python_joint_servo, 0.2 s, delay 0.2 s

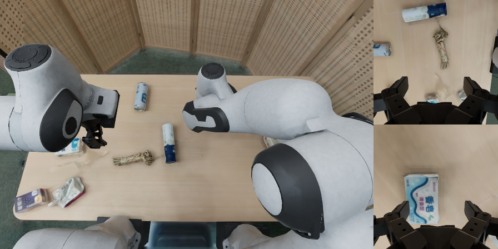R joints 6 21 13 -130 -11 151 105, 512 -66 71, 3 0 -100, -84 54 -2, 85. L joints 0 -41 0 -154 -1 112 44, 328 249 317, -1 -1 -100, -100 -3 1, 85. Camera 127 -13 906, 36 2 -93, 6 -100 0
right.servo_j([0.100, 0.371, 0.232, -2.265, -0.185, 2.642, 1.839])
right.gripper.move(0.085)
left.servo_j([0.001, -0.708, 0.003, -2.680, -0.011, 1.959, 0.766])
left.gripper.move(0.085)

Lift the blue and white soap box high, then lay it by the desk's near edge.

right.servo_j([0.079, 0.479, 0.217, -2.162, -0.195, 2.621, 1.788])
